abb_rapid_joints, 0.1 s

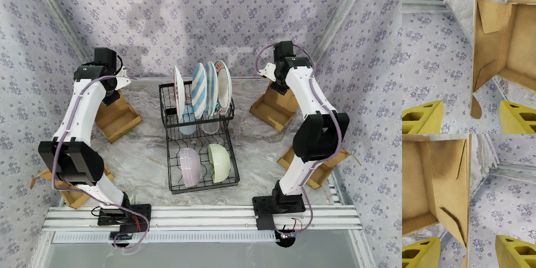R joints -1 103 99 -55 26 -54, 444 -380 228, 46 -45 -77, 56 -53 64, 44. L joints -6 97 99 -61 -29 51, 410 357 264, 47 46 -75, -55 -51 -66, 45. Camera -141 9 852, 50 -3 -86, -6 -100 -1
T_ROB_R: MoveAbsJ [-0.5,103.4,99.1,-54.7,26.2,-54.2], vmax, fine, tool0;
T_ROB_R: g_MoveTo 44.5;
T_ROB_L: MoveAbsJ [-5.5,96.8,99.1,-61.3,-29.0,50.9], vmax, fine, tool0;
T_ROB_L: g_MoveTo 44.9;

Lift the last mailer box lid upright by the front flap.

T_ROB_R: MoveAbsJ [0.4,100.5,98.9,-57.9,28.4,-52.3], vmax, fine, tool0;
T_ROB_R: g_MoveTo 45.0;
T_ROB_L: g_MoveTo 44.7;
